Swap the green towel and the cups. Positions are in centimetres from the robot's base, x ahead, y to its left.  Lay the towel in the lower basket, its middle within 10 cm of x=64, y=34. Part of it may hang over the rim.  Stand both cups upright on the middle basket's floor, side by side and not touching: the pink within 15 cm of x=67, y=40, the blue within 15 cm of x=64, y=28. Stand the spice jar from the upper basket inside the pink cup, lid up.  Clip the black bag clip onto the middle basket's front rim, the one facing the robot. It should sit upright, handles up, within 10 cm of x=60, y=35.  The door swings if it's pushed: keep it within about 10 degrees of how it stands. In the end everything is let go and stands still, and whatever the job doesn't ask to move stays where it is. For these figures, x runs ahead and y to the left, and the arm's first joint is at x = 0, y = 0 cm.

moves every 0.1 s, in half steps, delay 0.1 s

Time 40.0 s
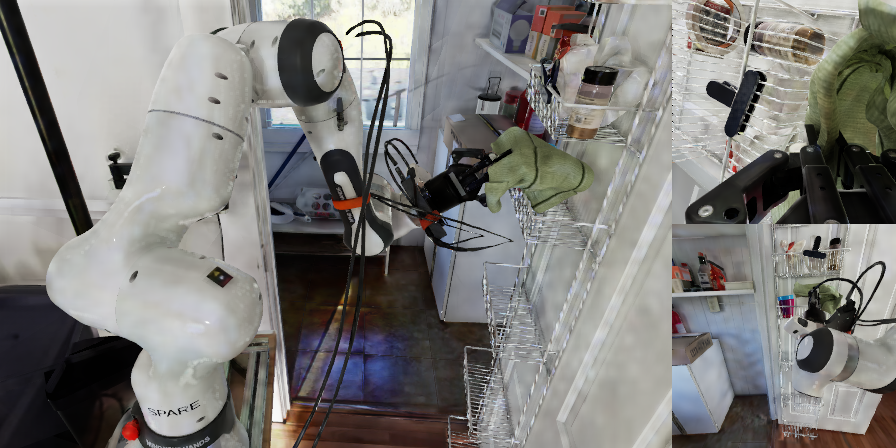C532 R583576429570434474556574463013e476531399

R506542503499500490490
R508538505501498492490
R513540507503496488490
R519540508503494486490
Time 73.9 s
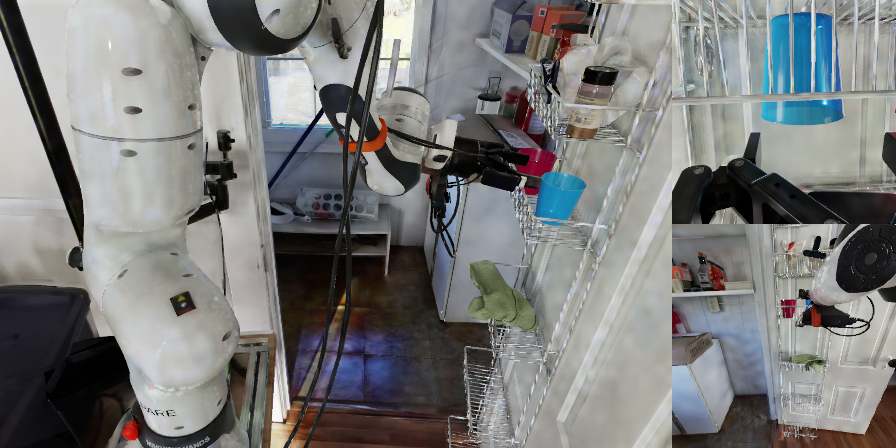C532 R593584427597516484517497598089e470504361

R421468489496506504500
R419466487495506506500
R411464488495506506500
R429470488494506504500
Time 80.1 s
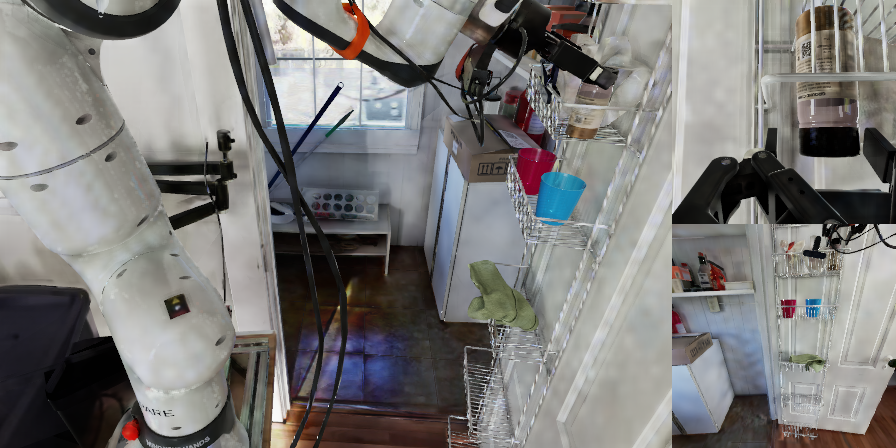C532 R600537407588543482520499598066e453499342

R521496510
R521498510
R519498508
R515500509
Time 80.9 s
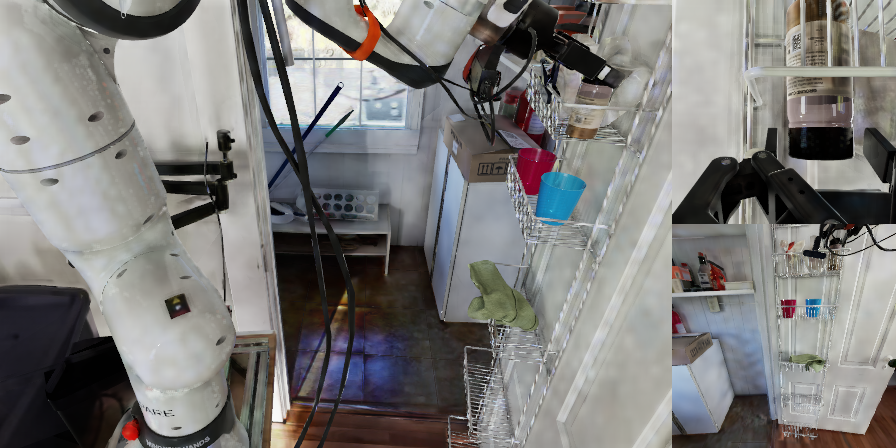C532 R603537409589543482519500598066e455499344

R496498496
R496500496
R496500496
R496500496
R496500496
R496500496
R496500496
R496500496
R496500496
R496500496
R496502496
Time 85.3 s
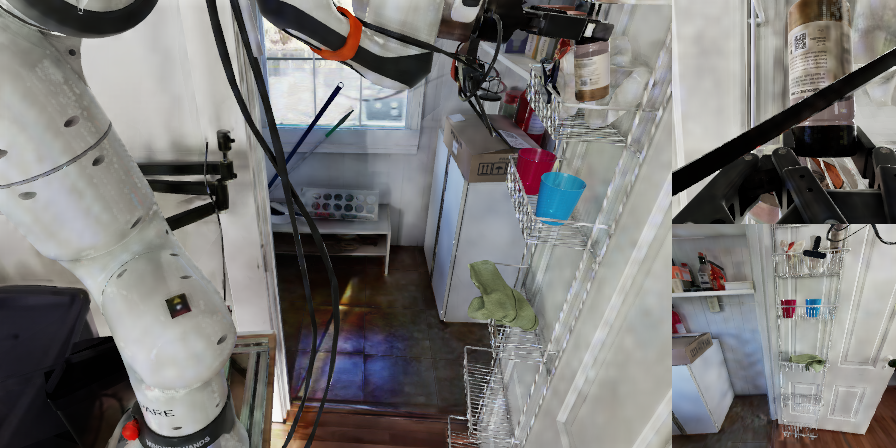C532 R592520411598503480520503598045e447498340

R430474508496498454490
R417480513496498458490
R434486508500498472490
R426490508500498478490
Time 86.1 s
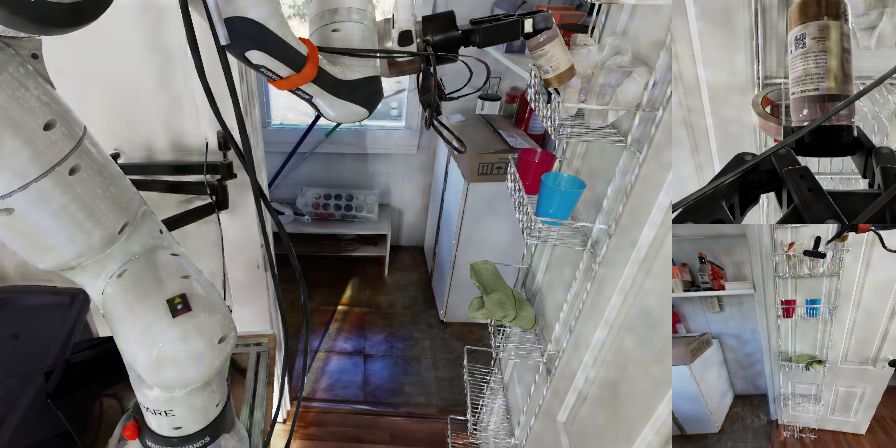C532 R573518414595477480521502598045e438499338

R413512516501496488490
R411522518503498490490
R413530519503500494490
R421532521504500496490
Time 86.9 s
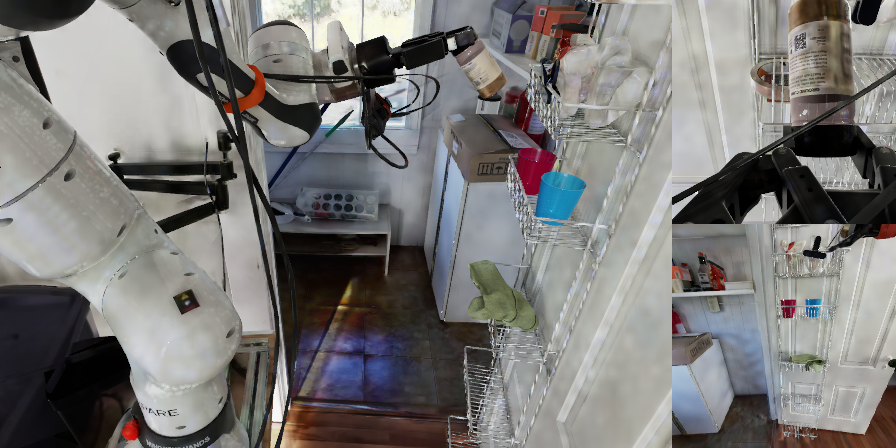C532 R550525423593468483519503598045e435500339

R525546580506502501490
R536546593506502501490
R543548603506502501490
R547548608
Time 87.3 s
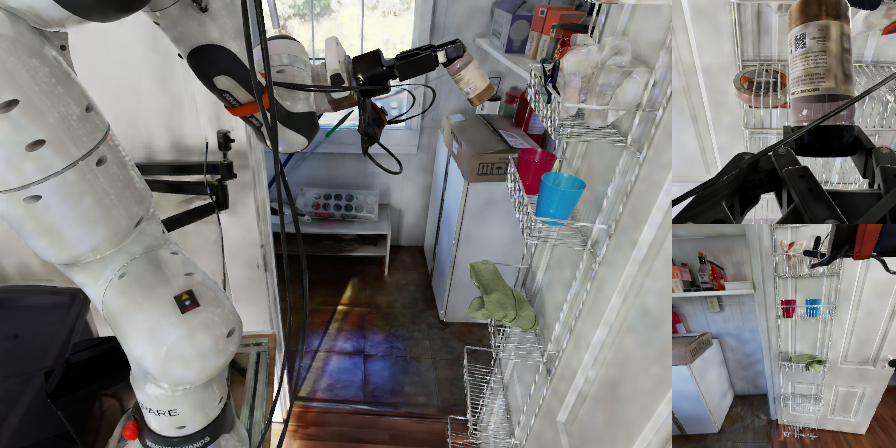C532 R552531432593468482519503598045e443499347

R550548610
R541536585506500499490
R541538585506500499490
R541538585506500499490
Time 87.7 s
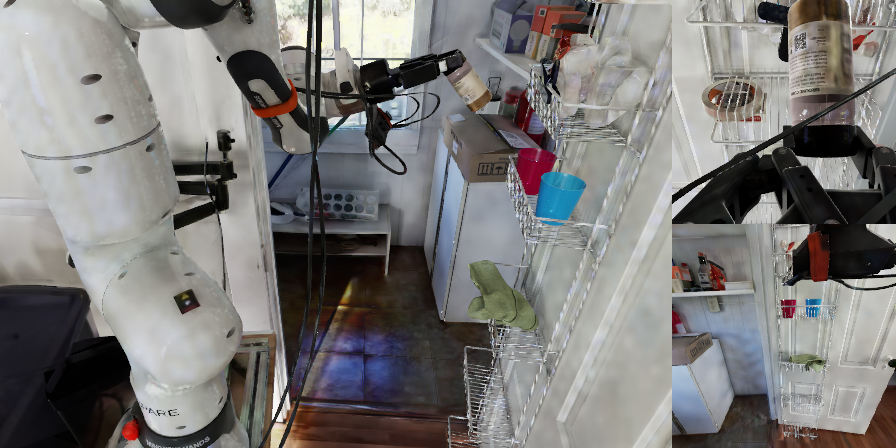C532 R556537444593467483519503598045e454501359

R542542595506500499490
R535534575506502499490
R544544570506502499490
R552550566
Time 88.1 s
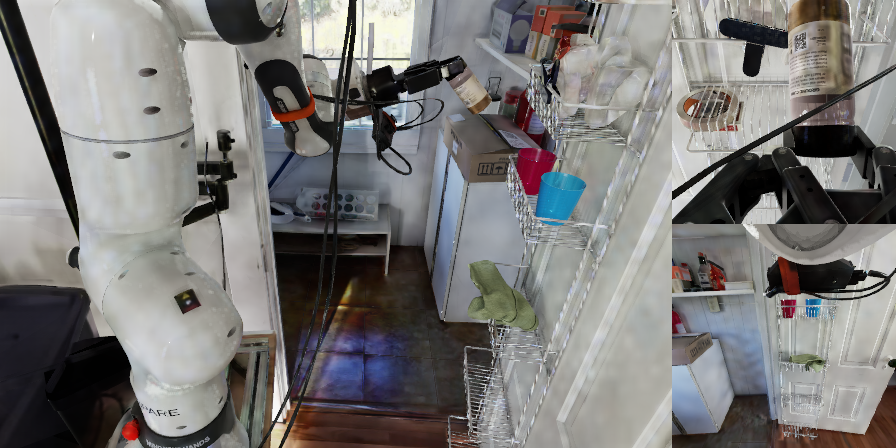C532 R560542454593467483519502598045e463505367

R556550563
R560550545
R561546527506502499490
R557538513
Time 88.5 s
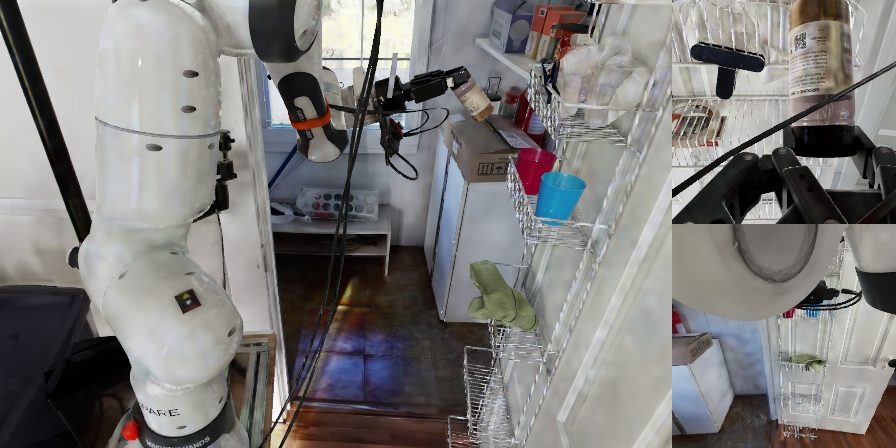C532 R566548460593467483519503598045e470509373

R549530508
R543524506
R537520507504500498490
R535518507
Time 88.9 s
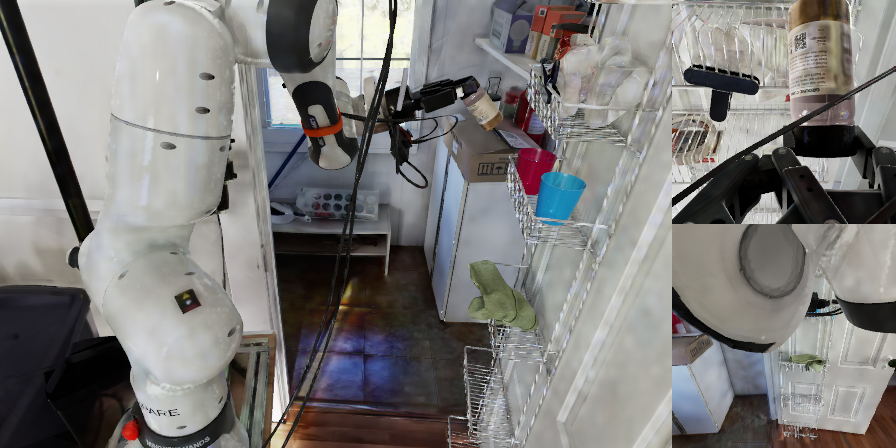C532 R570552460592466482520502598045e473511376

R535518505
R534518503
R534518503
R529516506
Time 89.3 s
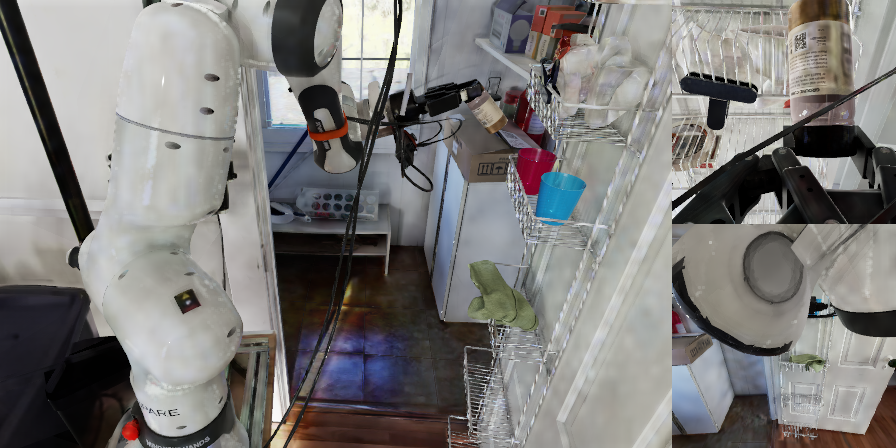C532 R572553459592465482520503598045e475512377

R525512506
R521510506
R521508506
R519508506
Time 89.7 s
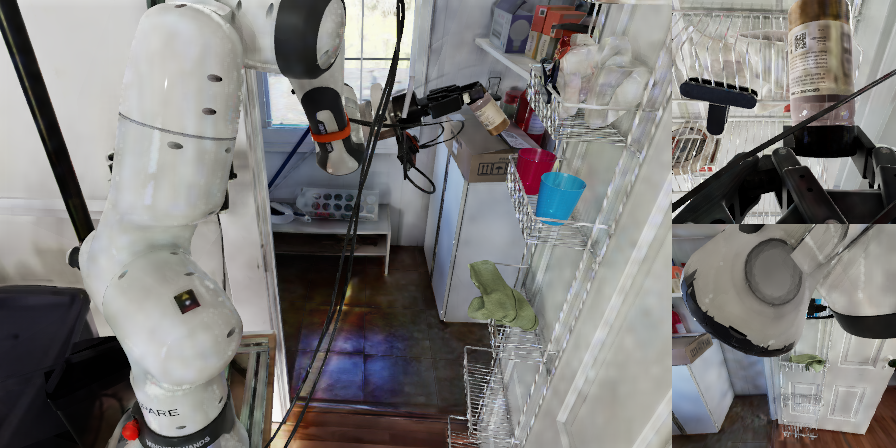C532 R573554459592465482520503598045e475513377

R519508506
R519508506
R514506505
R508504503
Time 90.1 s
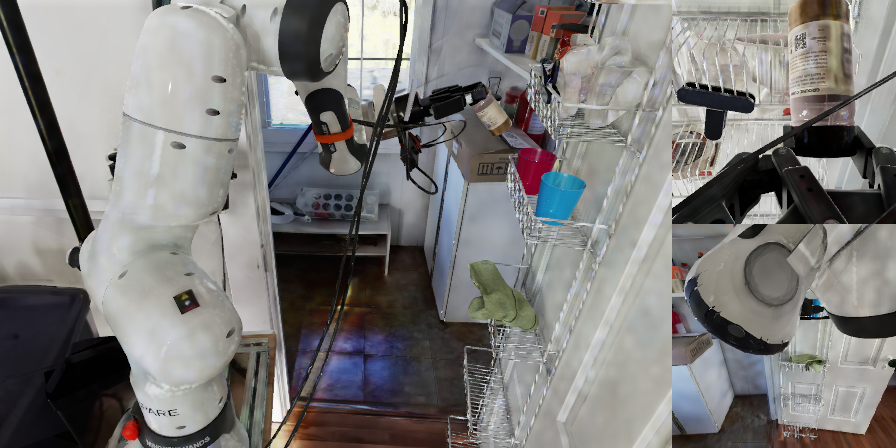C532 R575555460592465482520501598045e477514378

hold
hold
R496498500
R496498500
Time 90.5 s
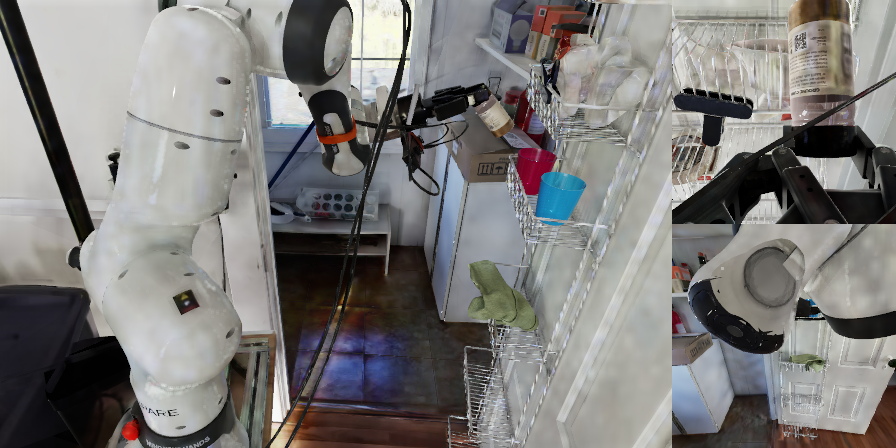C532 R576555460592465482520500598045e478515379

R518514496500500498490
R537530491
R559540487500500496490
R573544486
R577538487
R578532491
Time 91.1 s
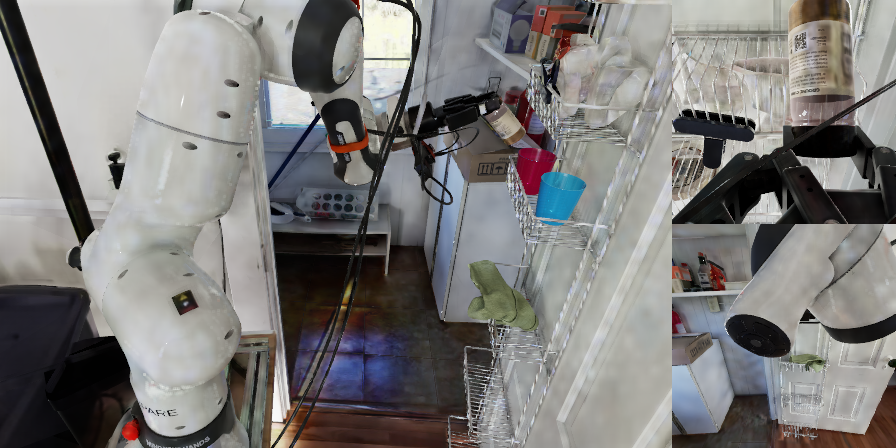C532 R584560457591463481520500598045e482517380

R570530496501498506490
R564532497503498512490
R556530499504498522490
R550528500507498530490
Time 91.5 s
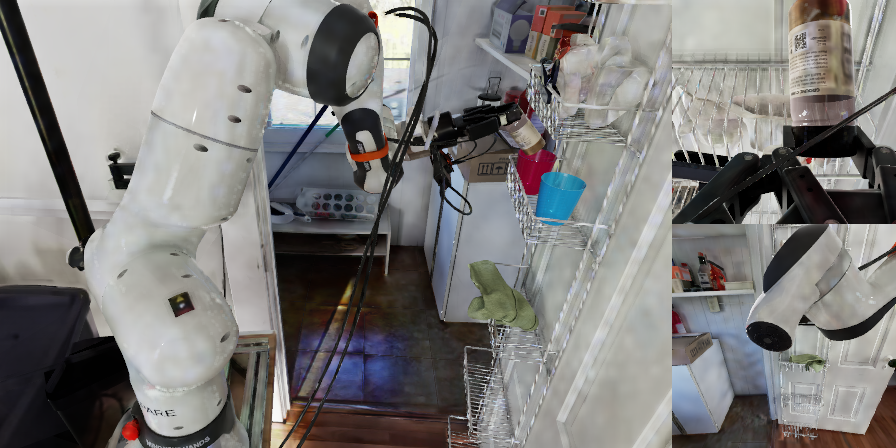C532 R594564456592466481520500598045e486520380

R544522496508500542490
R538518495508500549490
R532510493509500553490
R527504492507500556490
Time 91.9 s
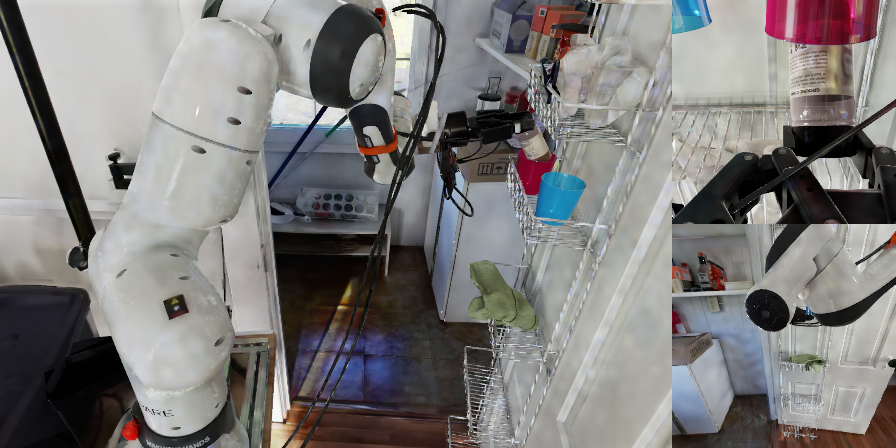C532 R601569455597486480520498598045e487519377

R525504492507498556490
R525510492507498558490
R526518494507498558490
R526526496507496556490
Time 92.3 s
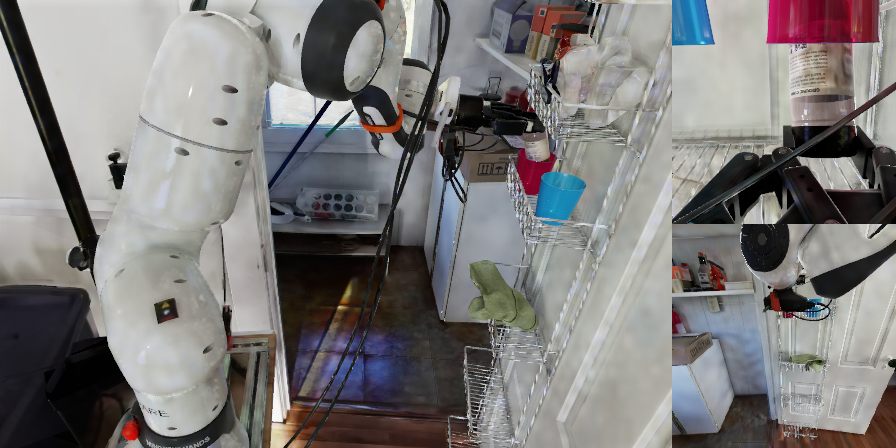C532 R607570453597513479521498598045e486516372

R522532500504496548490
R516532503503496540490
R508532505503496532490
R503526510502496524490
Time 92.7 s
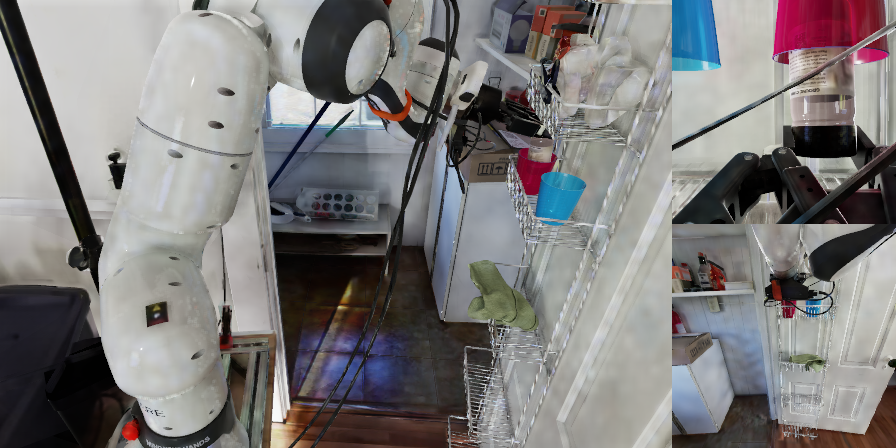C532 R610573451593532480522499598045e488515369

R499526512499494516490
R497528512499496512490
R497530512499496510490
R497532510499496510490
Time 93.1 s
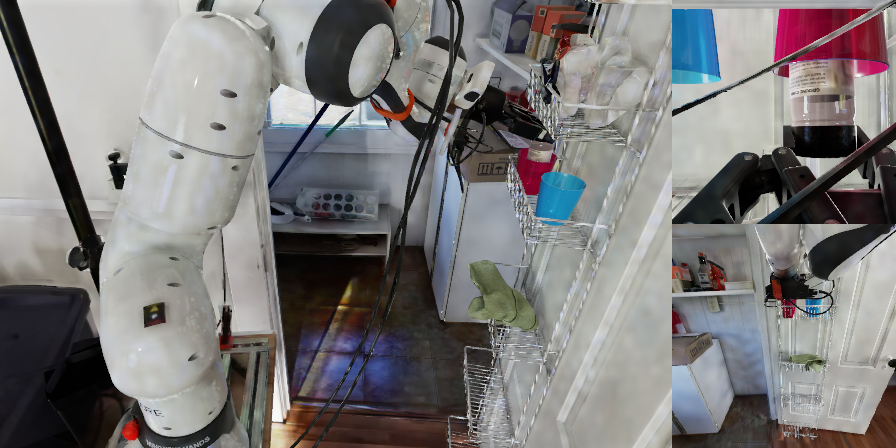C532 R611576452591536480521499598045e489516369

R497530510499496508490
R497522510501496508490
R497514510501496506490
R497508510501496506490
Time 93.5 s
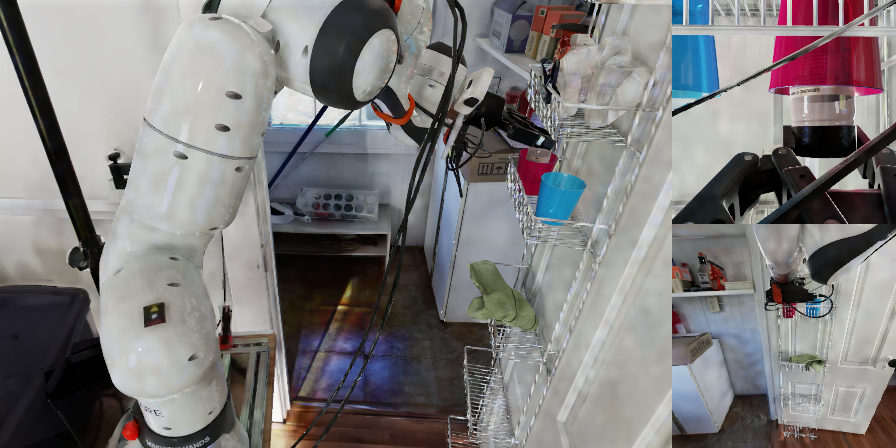C532 R611579452591537480521500598045e490516369

R497506508501496506490
R497506508501496506490
R497506508501496506490
R497506506
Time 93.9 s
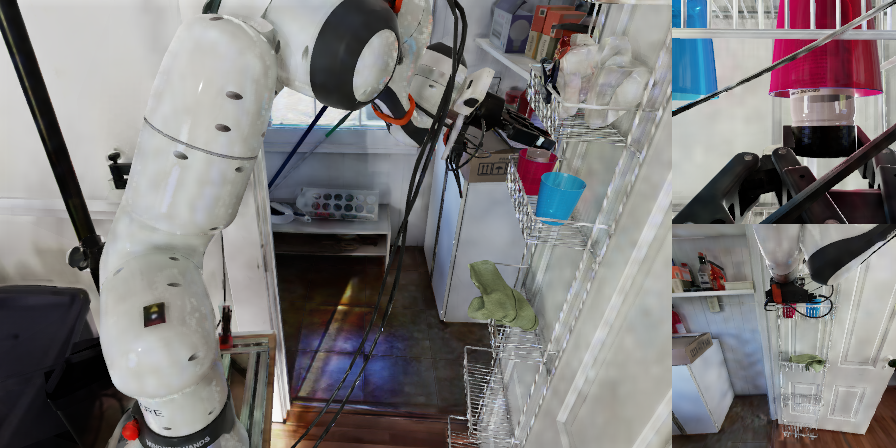C532 R611579453591537481520500598045e490517369

R496504504
hold
hold
hold
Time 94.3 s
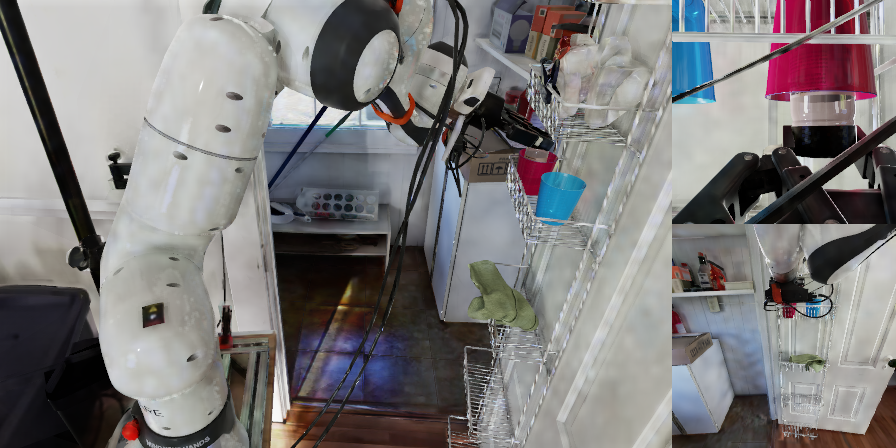C532 R610579453590539482519500598045e490517369

hold
hold
R502500500500500500516
R500500500500500500516
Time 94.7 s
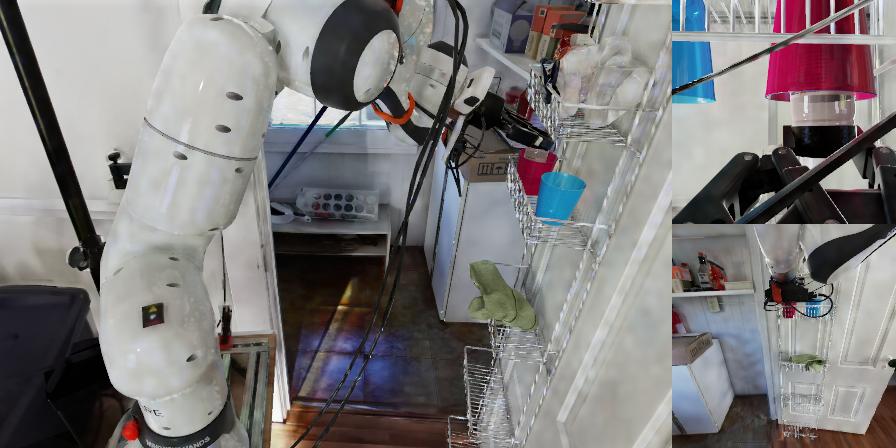C532 R610580453590539482519500598045e490516369

R500500500500500500516
R500502500500500500510
R500504498
R498506498
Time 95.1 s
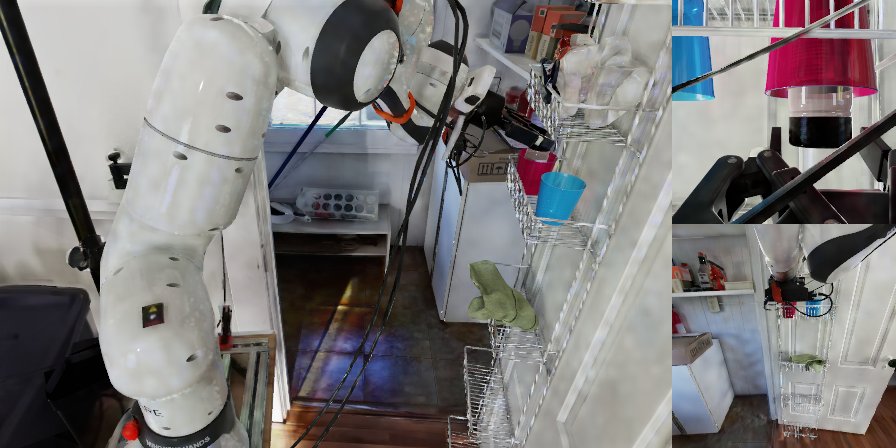C532 R611579453590539482519500598061e490517369

R498506498
R498506498
R498504498
hold
hold
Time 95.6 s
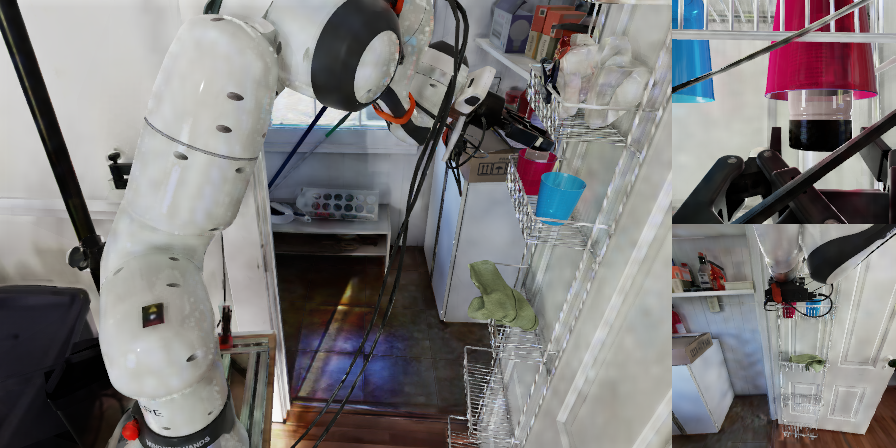C532 R611580453590539482519500598061e490517369

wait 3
R472488504
R445476509
R445474509
R432462502498498502500
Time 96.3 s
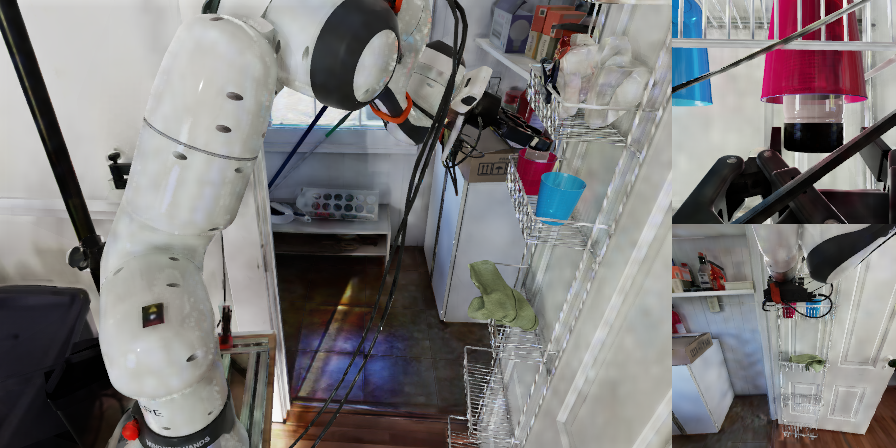C532 R607579456590541484518500598061e488515369

R423454495496496504500
R417448487493488513500
R414444483492480519500
R418442477490472527500
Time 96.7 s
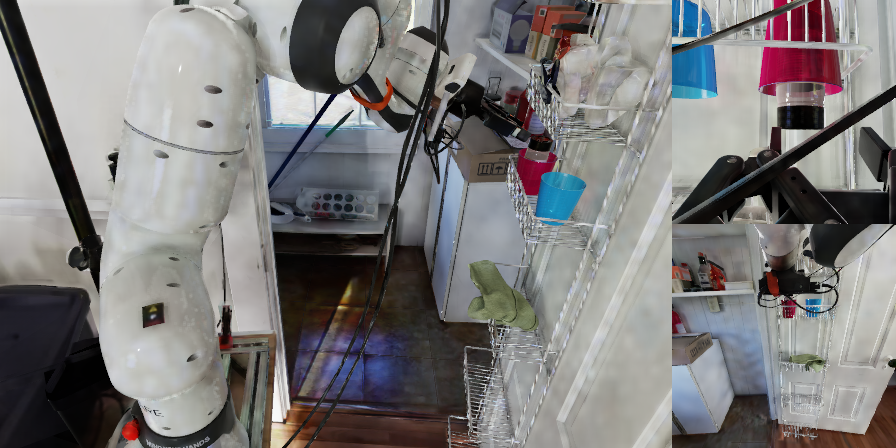C532 R596575458588547488512502599061e482511366

R423442468491468531500
R427446464489466531500
R427448464489466531500
R423454468489466531500
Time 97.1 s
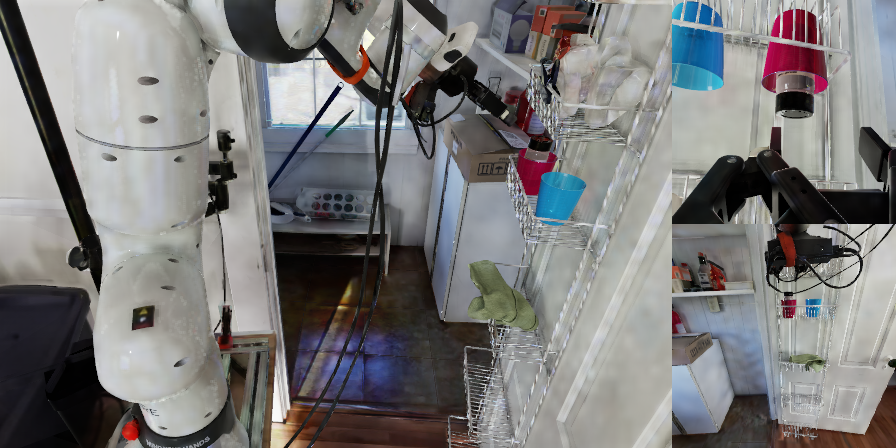C532 R586567457578562501494505600061e471504359

R421456471489466533500
R425456470491466531500
R431456470490464527500
R441458467494464523500
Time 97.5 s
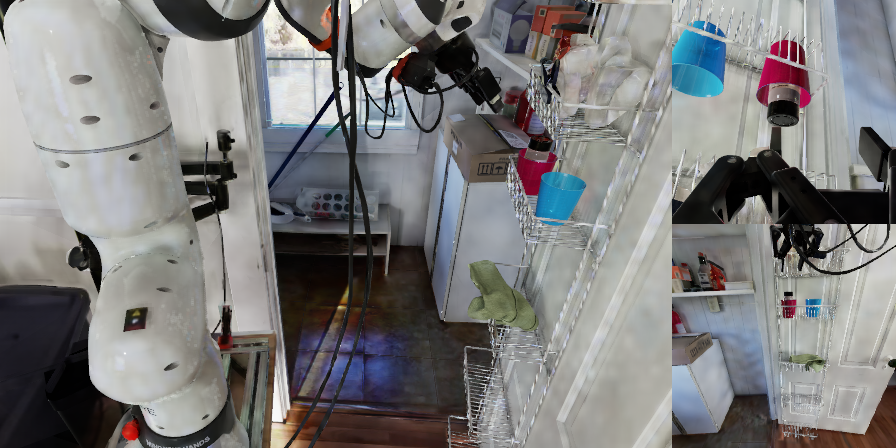C532 R575560455564576512475506597061e460501354

R449462464496464520500
R456464460497466516500
R461466461499466512500
R465468461503466508500
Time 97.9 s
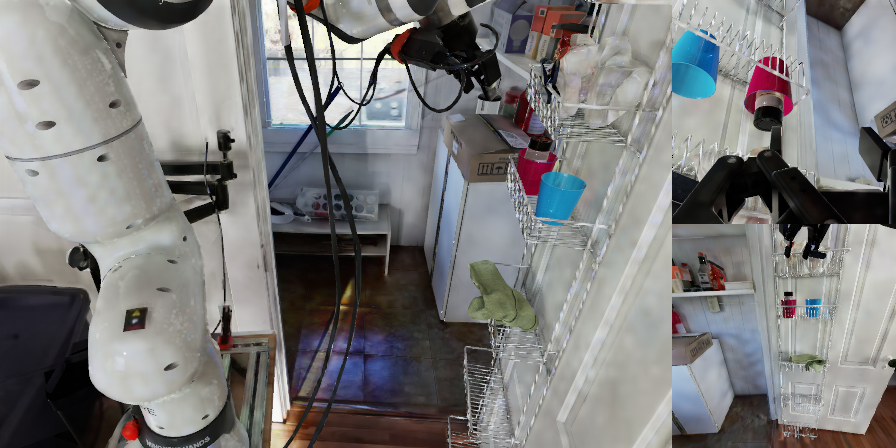C532 R570554451553582523457502590061e452499351

R467470461504466506500
R472472458508464501500
R478472456510464499500
R484474453512466495500
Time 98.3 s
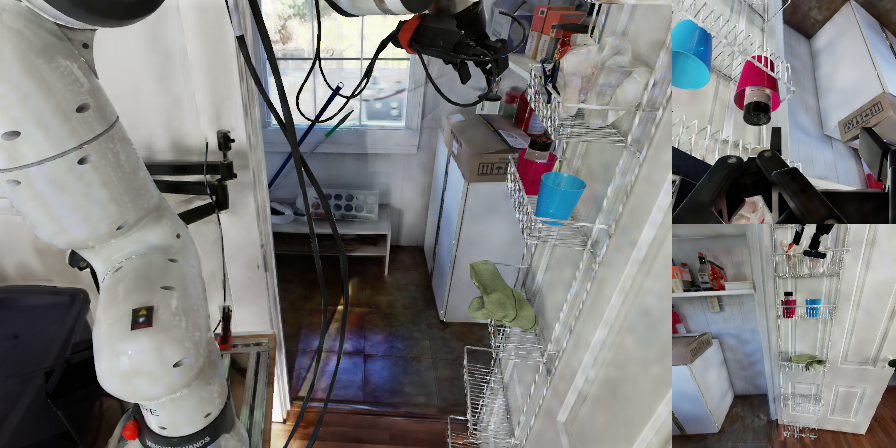C532 R568548445545581537440497580061e446499346

R488476453515466493500
R492478455517466490500
R496480454521466488500
R502480452523466484500
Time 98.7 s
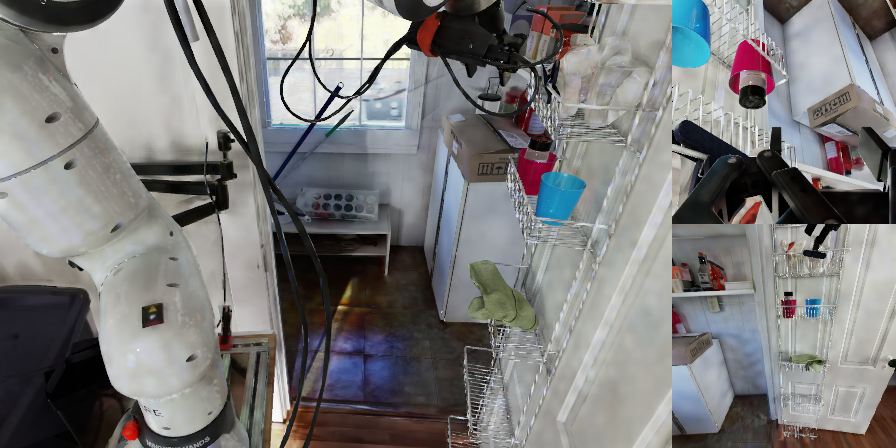C532 R569544439542575550429493570061e443499341

R506480451525466482500
R512482451528466479500
R514482453530466477500
R516482454532466475500
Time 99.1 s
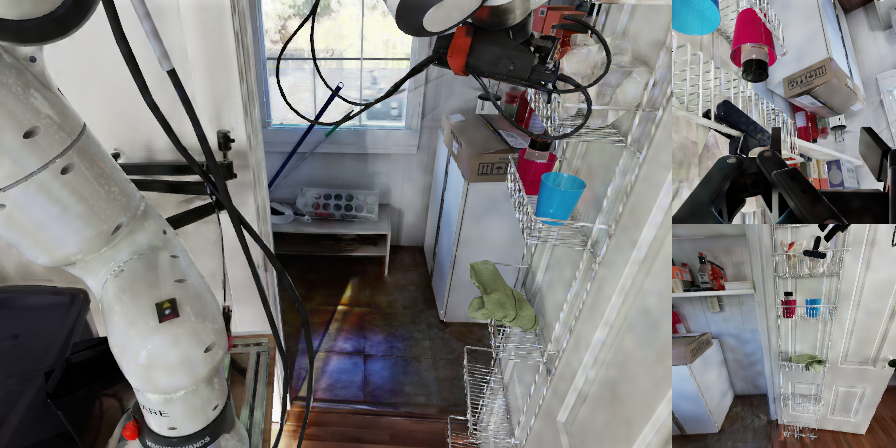C532 R574540429540560569417492555061e443499334

R518482456532464475500
R519480460532464475500
R515478463532462475500
R502482482525470482500
